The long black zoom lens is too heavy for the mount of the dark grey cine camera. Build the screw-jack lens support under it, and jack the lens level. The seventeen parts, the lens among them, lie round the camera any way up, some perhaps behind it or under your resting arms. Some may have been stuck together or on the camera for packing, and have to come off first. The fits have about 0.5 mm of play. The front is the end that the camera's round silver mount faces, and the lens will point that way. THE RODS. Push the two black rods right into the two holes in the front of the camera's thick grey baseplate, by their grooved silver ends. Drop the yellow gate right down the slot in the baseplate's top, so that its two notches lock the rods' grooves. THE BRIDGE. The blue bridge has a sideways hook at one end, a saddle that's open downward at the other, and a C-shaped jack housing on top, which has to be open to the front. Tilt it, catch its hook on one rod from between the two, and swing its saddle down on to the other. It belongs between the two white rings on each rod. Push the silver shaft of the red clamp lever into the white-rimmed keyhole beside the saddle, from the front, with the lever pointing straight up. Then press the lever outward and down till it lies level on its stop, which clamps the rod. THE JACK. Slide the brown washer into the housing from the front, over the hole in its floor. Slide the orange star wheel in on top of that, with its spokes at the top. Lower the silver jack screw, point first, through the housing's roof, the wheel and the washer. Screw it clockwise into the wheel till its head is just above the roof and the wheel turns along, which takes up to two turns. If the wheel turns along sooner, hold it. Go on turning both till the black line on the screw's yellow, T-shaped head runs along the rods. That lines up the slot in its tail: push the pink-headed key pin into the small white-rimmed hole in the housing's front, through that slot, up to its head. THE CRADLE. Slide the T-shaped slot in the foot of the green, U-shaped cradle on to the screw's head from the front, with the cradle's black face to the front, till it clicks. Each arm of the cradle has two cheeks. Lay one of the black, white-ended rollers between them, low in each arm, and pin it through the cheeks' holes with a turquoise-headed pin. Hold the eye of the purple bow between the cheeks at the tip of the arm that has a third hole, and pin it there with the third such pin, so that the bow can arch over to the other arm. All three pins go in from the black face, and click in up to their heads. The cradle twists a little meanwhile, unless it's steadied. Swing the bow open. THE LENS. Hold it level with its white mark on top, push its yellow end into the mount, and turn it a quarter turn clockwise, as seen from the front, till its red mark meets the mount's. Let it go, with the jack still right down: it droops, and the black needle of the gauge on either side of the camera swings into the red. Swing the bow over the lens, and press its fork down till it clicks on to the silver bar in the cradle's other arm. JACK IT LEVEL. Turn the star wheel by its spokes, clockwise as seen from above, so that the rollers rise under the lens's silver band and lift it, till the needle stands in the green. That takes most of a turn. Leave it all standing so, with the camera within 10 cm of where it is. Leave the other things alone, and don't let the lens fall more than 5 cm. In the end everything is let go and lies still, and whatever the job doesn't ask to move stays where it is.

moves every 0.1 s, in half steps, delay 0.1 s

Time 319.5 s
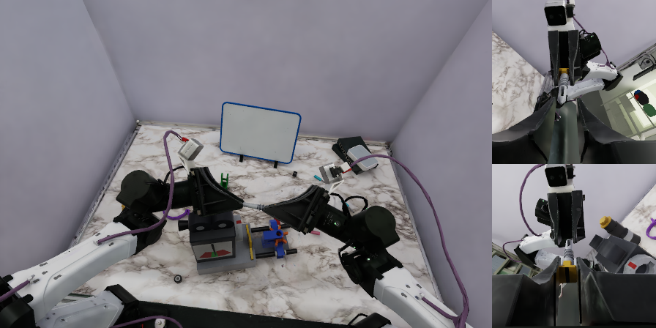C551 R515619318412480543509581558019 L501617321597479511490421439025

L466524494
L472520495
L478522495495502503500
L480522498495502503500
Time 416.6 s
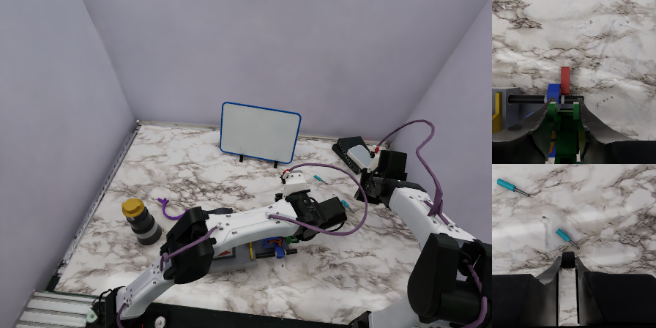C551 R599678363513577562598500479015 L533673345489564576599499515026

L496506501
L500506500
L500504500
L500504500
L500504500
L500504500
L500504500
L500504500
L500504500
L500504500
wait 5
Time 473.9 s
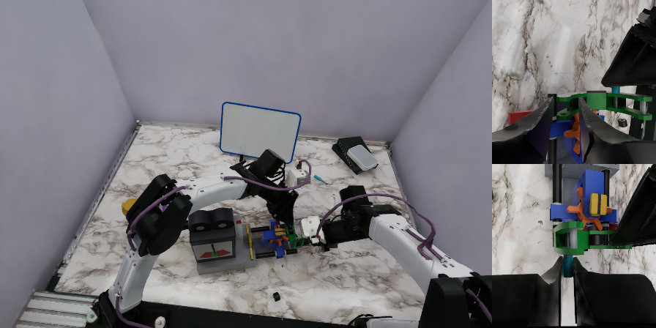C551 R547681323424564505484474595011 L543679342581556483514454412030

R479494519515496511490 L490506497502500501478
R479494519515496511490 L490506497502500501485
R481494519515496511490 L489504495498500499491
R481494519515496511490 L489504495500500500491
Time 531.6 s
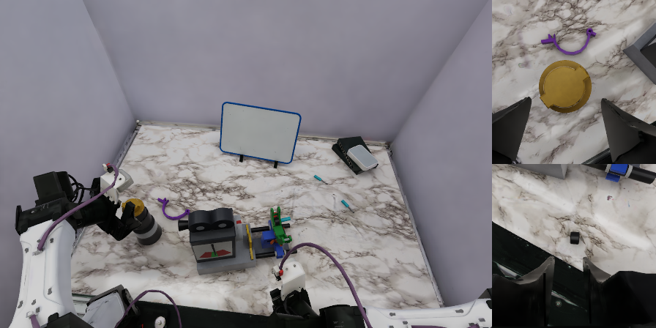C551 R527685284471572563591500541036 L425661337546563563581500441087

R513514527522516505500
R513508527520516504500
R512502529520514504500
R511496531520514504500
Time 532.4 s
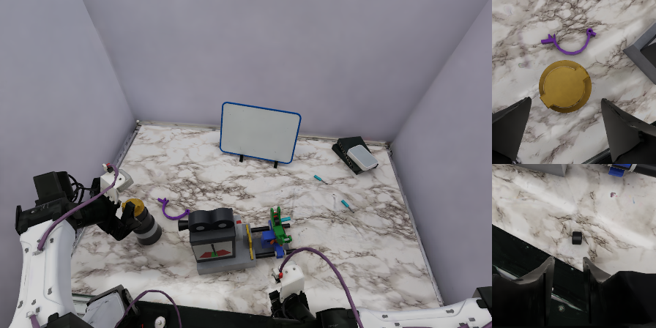C551 R528688285472570565592501538036 L425661337546563563581500441087

R509490526518510502500
R504490520514508502500
R504492514510504501500
R503494509506502500500
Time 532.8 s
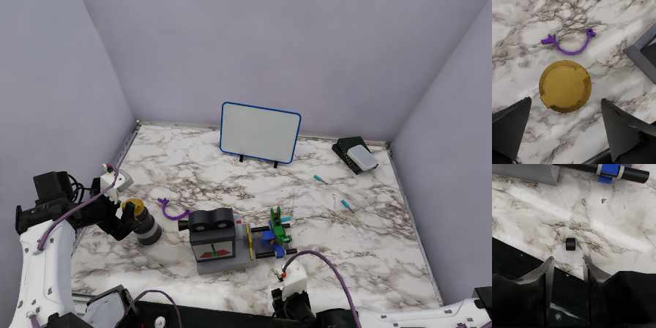C551 R528687287474566571594500535036 L425661337546563563581500441087

R503496505
hold
hold
hold
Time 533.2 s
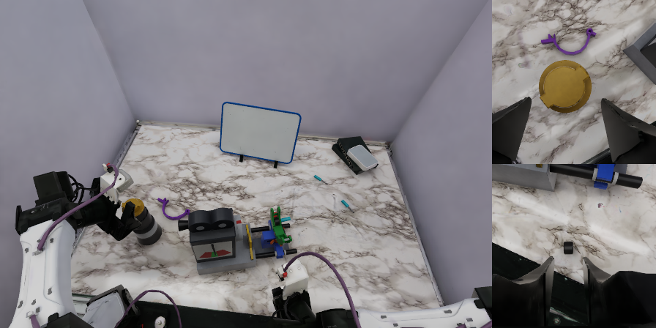C551 R528687288475565572594499534036 L425661337546563563581500441087

hold
R494518505
R491534510
R488538511
R486538510
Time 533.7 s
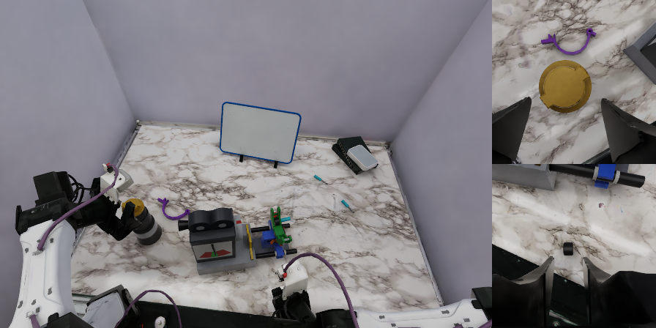C551 R529690289475564573594498534036 L425661337546563563581500441087

R481530509
R479528506495498503500
R482524503495498503500
R483522501493496502500
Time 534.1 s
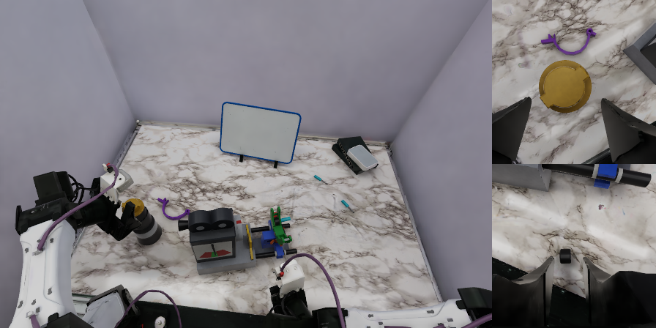C551 R528694291476563574595498532036 L425661337546563563581500441087

R485522500493496502500
R487524500494496500500
R488526498494496500500
R489522496494494500500
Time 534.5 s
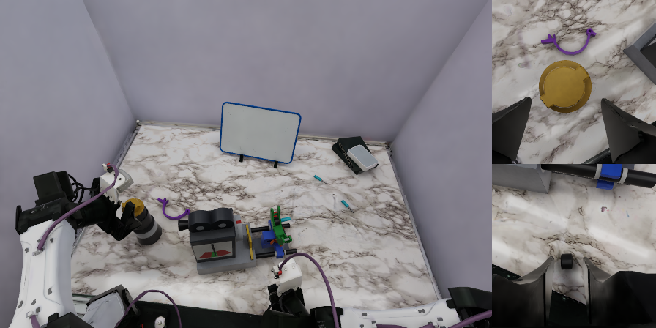C551 R527696292476563574595498532036 L425661337546563563581500441087

R489516496494494500500
R489510495494494500500
R492508493492496500500
R492510491492496500500
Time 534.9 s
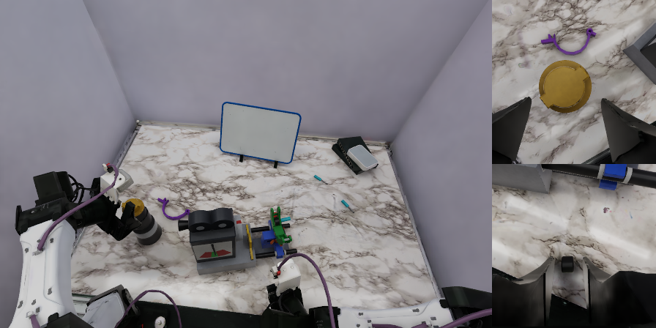C551 R526697293475563574594499533036 L425661337546563563581500441087

R494510492492496500500
R494508494494496500500
R495504496
R497502497
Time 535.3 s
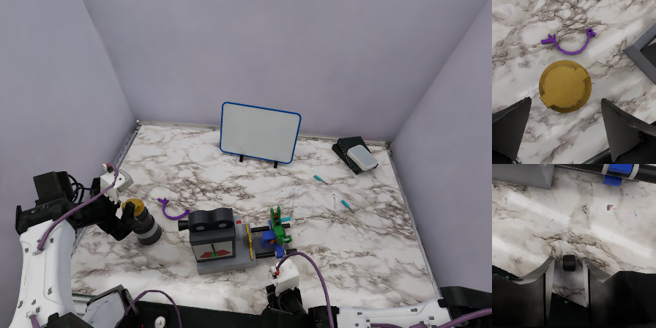C551 R526698292474565572594499534036 L425661337546563563581500441087

hold
hold
hold
hold
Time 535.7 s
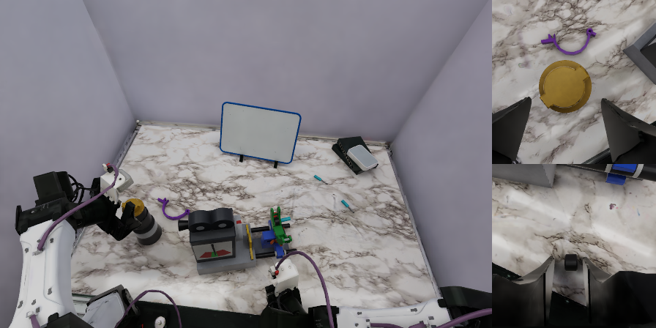C551 R526699292474565571594500535036 L425661337546563563581500441087

R500500500501500498470
R500500500501500498470
R502498501500500500479
R501498503500502500492
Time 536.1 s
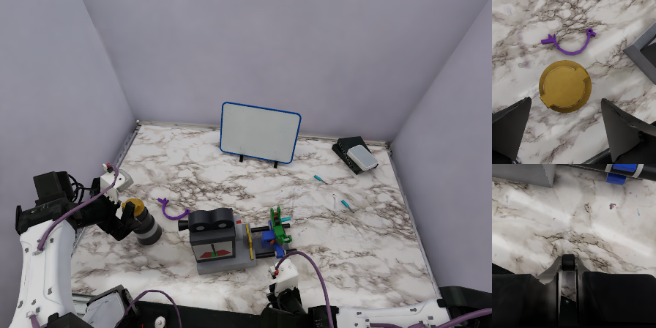C551 R526699292474565571594500535015 L425661337546563563581500441087

R499498502500500500492
R500498500500500500492
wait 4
R501470503
R501442504
R500410513494502498490
R498392520488502498490
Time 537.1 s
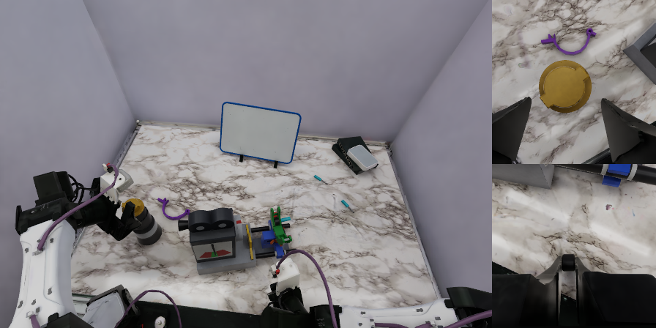C551 R525693292474565571594501534015 L425661337546563563581500441087

R508390534478502489490
R519398540470500482490
R524404545461496477490
R521406546453494477490
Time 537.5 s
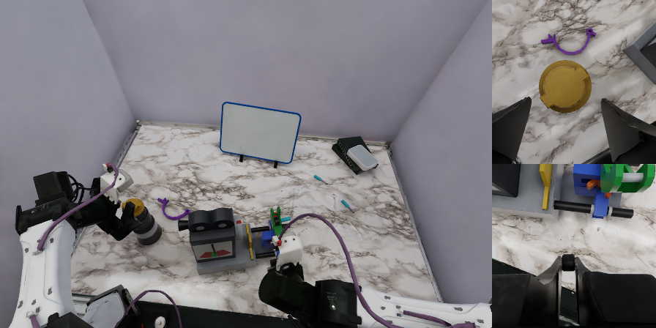C551 R525673302478571567596504527015 L425661337546563563581500441087

R520426544447490475490
R518440541443488476490
R518462535442488478490
R516472534441488481490
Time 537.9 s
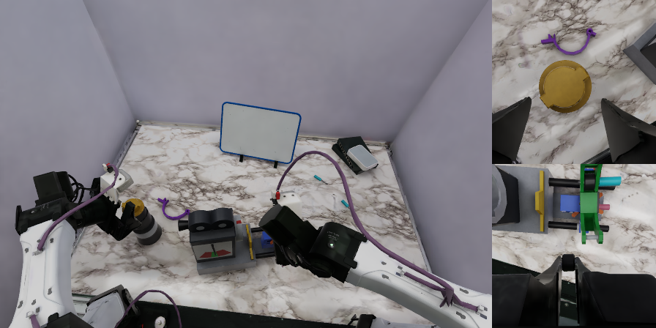C551 R527660314487586550597501523015 L425661337546563563581500441087

R515490534440490483490
R513502533440492485490
R510506514455492490490
R508516507459492491490
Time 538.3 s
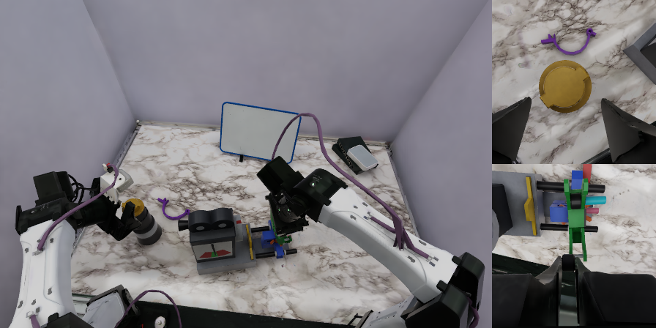C551 R528660325495596527598499522015 L425661337546563563581500441087

R508516500464494493490
R501512509470496497490
R501520511476498497490
R504520501480498498490
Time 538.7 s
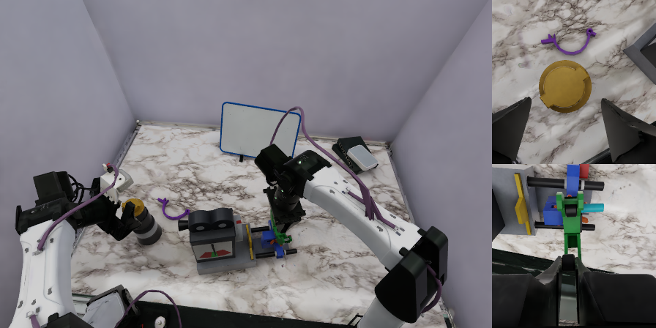C551 R529663327499599513597498523015 L425661337546563563581500441087

R501514498485498500490
R496508499489498503490
R496508499493498502490
R496512499493498502490
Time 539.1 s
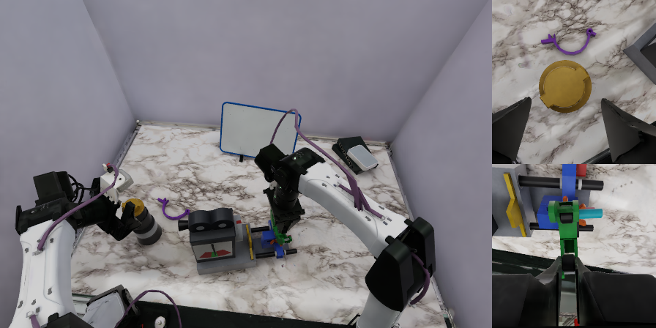C551 R530666328500600509597498523015 L425661337546563563581500441087

R495514496
R495518496
R495518496
R495516496
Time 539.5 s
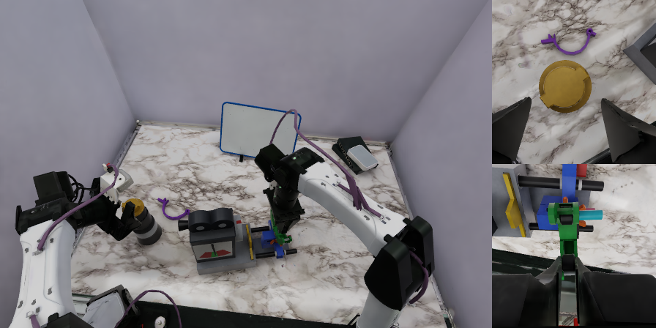C551 R530666328500600508597498524015 L425661337546563563581500441087

R495514496
R497514497
R497514497
R497514495
R497512495
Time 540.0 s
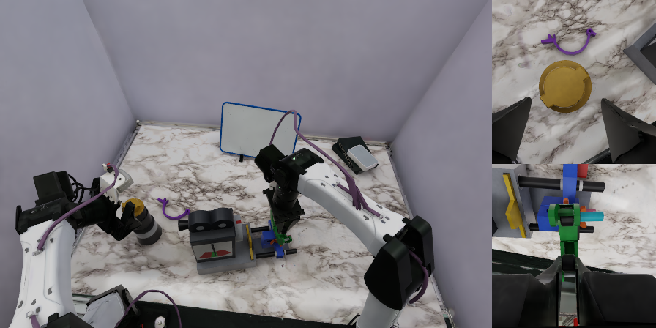C551 R530667327499600508597499524015 L425661337546563563581500441087

R497508497
hold
hold
hold
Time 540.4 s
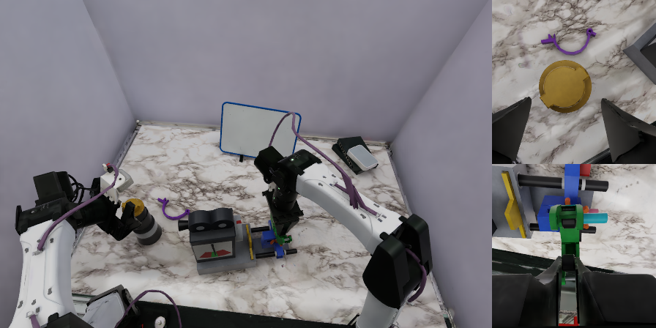C551 R529668327499600506597500524015 L425661337546563563581500441087

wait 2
R502500501
R503502503
R505504504
R505506506
R503504503
hold
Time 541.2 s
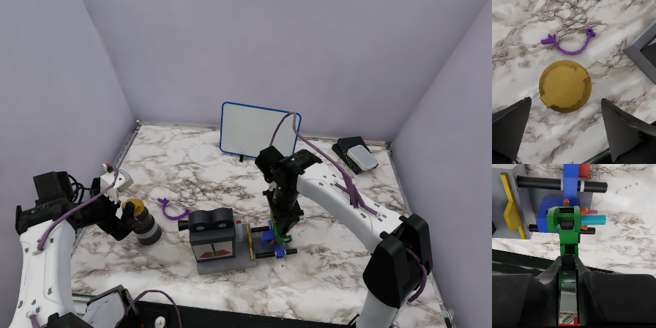C551 R530669328499600506597500524015 L425661337546563563581500441087

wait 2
R500504500
R501508498
R501510496
R501510496
R501508496
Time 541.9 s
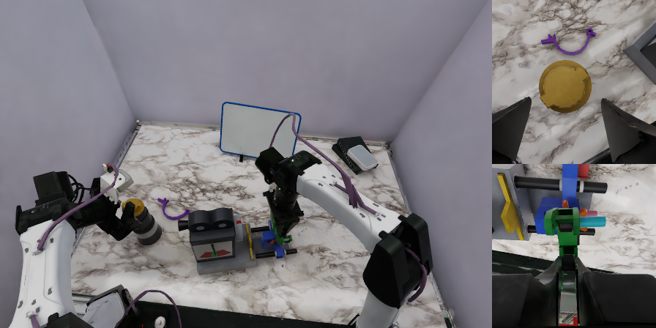C551 R530670327499600505597499524015 L425661337546563563581500441087

R499506496
R499504496
R499500497
R499498497
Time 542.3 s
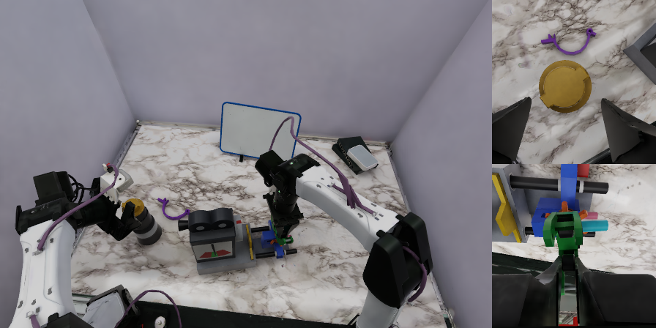C551 R530672327500600505597499524015 L425661337546563563581500441087

R499498497
R499498496
R501496496
R501492496
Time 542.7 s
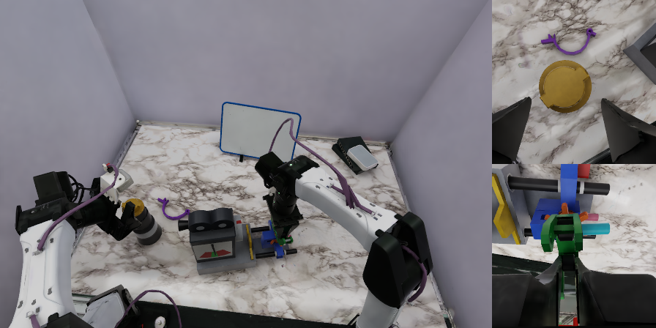C551 R530674327499600504597499524015 L425661337546563563581500441087

R501490496
R501490496
R501490496
R501490496
R501490496
R503490499
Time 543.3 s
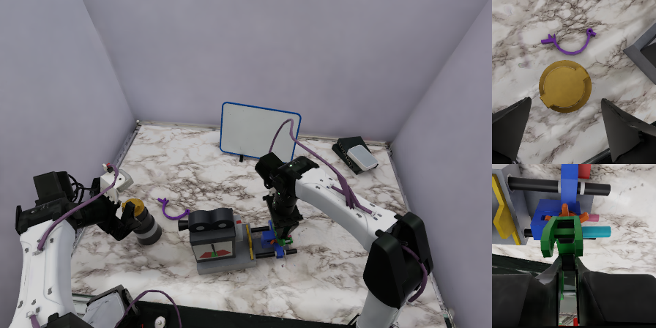C551 R530674327499600505597500524015 L425661337546563563581500441087

R503490499
R503490499
R503494499
R503496499
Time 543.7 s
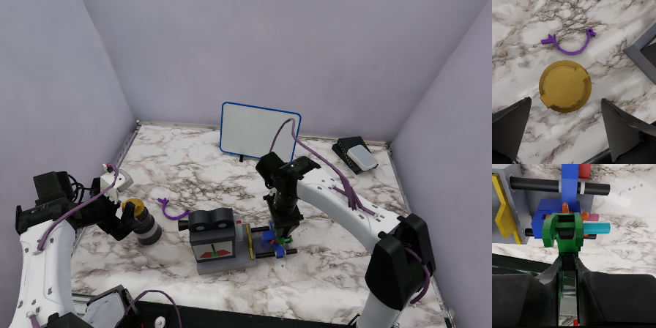C551 R530673327498600506597500524015 L425661337546563563581500441087

R503498499
hold
hold
R502498501500502500514
R501498503500502500509
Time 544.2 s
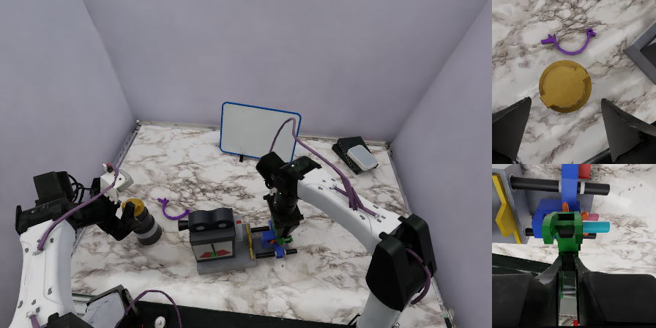C551 R530673327498600506597500524015 L425661337546563563581500441087

R502498501500502500508
hold
hold
hold
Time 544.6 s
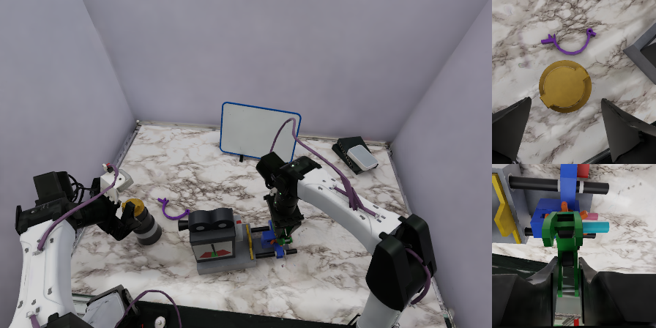C551 R531673326499600506597500524024 L425661337546563563581500441087

hold
R497476503
R498452508
R510434520501496503505
R526428531501494503505
R553462538497490501512
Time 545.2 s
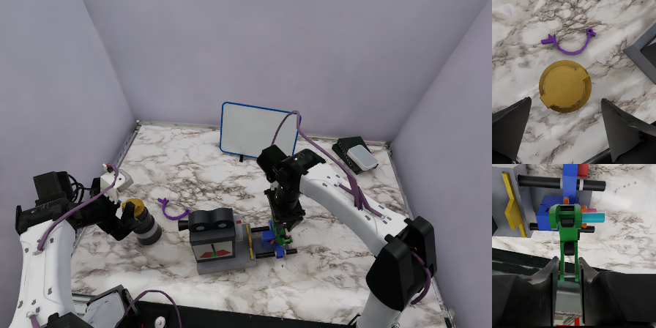C551 R531664329496599510597501523028 L425661337546563563581500441087

R573492540496484501509
R576518538493480502507
R571532541494476505500
R565542541496474507500
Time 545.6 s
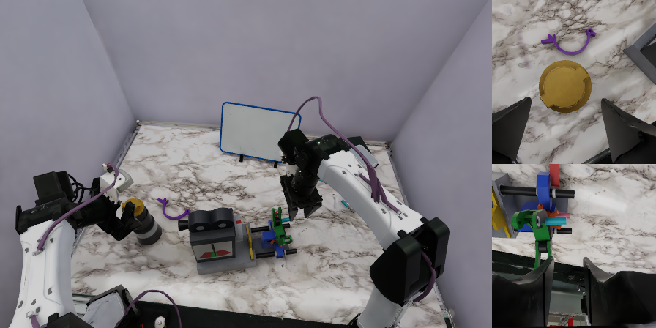C551 R544661336498600509597500525037 L425661337546563563581500441087

R562550544498474508500
R559552552501474509500
R557554558505474510500
R556558562505472510500
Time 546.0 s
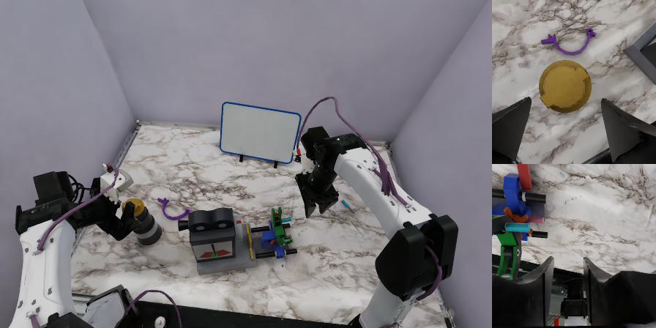C551 R556665341496599509595501531037 L425661337546563563581500441087

R556564564505472510500
R557568564505472510500
R557570564503474509500
R558568562506474508500
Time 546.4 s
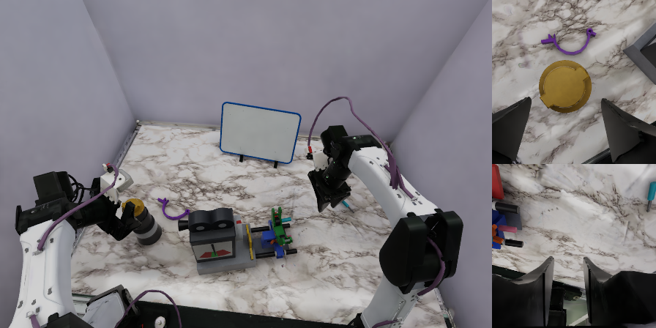C551 R567670348493599512593502538037 L425661337546563563581500441087

R559568565508474509500
R559564567510474509500
R561564567510474509500
R561566567510474507500
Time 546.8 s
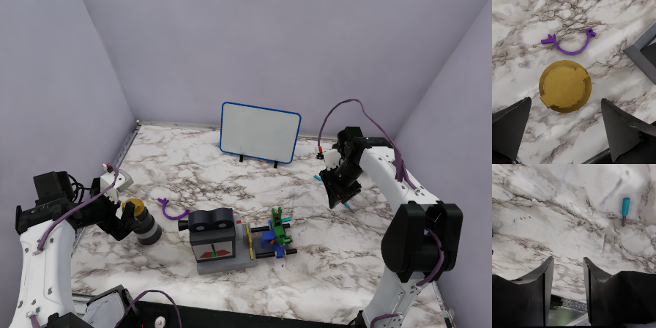C551 R579677354491599513590502544037 L425661337546563563581500441087

R556560568512474508500
R537542562512478508500
R529534561515480507500
R522530557515482507500
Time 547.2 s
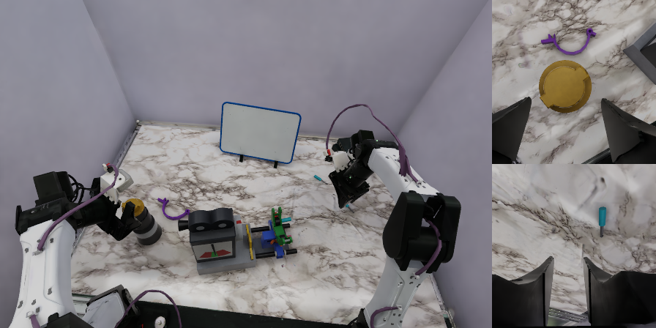C551 R588683359490598514587502549037 L425661337546563563581500441087

R521532553512482508500
R522532549510486507500
R519532546508488507500
R513528540508488507500
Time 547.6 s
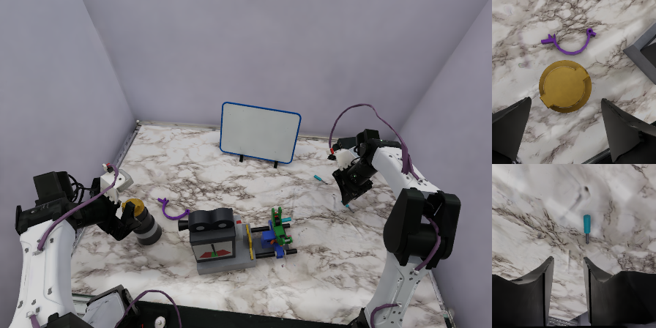C551 R592685363489598517585500553037 L425661337546563563581500441087

R509526538508488507500
R507526538508488507500
R509528538508490507500
R510528537508490507500
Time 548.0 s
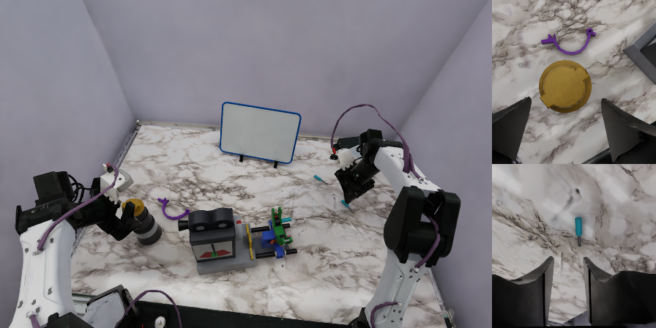C551 R595686365489598518584499555037 L425661337546563563581500441087

R504526533506492508500
R499522529506492508500
R495520530506494508500
R492520525506494508500
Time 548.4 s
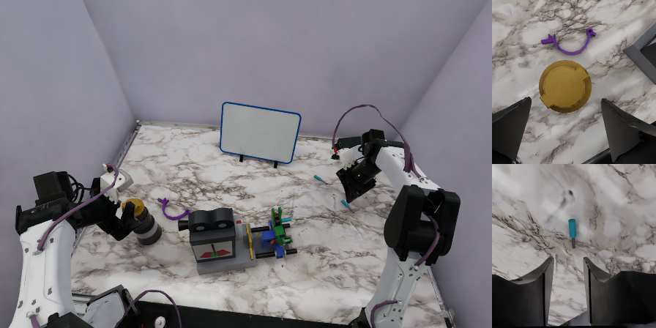C551 R596686366489598518583499556037 L425661337546563563581500441087

R494520525506494508500
R494522525506494508500
R495520522504494508500
R497512516503496505500
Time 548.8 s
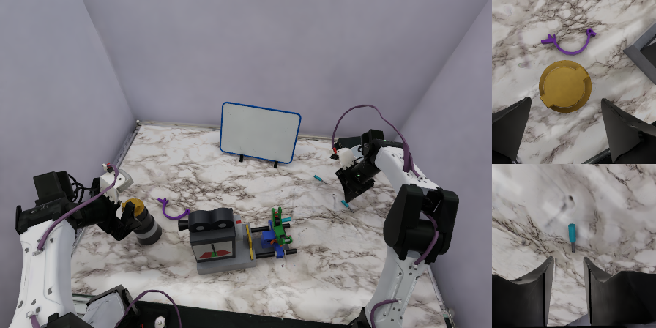C551 R595689368486597519582500557037 L425661337546563563581500441087

R497502510
R499496504
R500496500
hold
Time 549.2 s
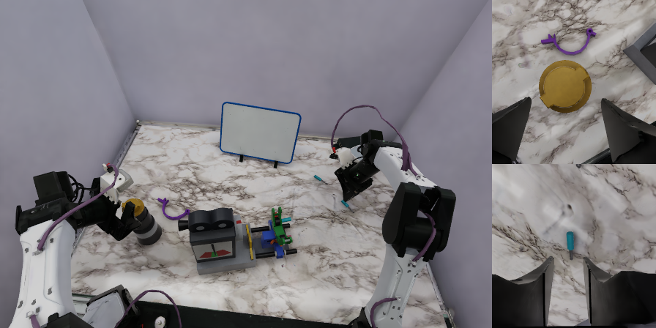C551 R595689369484597520581501558037 L425661337546563563581500441087

R501498496
R501498496
R501498496
R501498496
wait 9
R500520500
R499536502
R499540502
R497550503
R496552505
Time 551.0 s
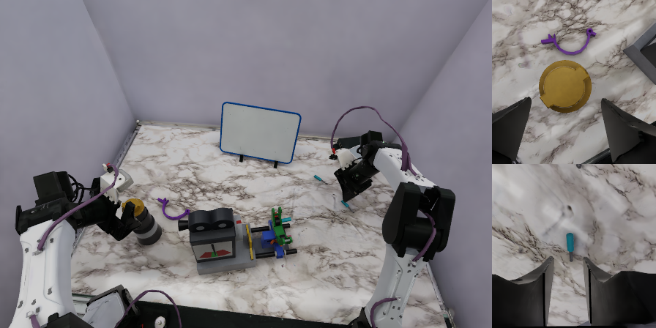C551 R595691369484597520581501558037 L425661337546563563581500441087

R498554508
R496554505
R496552505
R495550503
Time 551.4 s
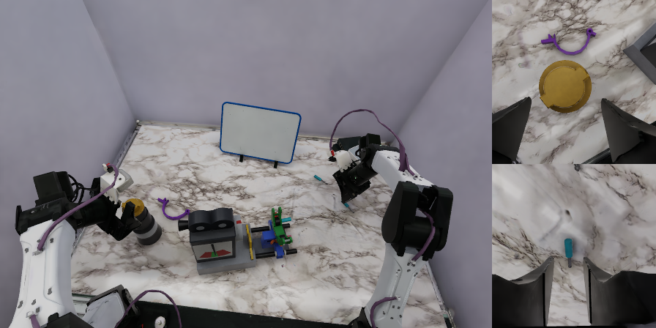C551 R595694370484596521581500558037 L425661337546563563581500441087

R495550503
R495550503
R496548501
R496542501
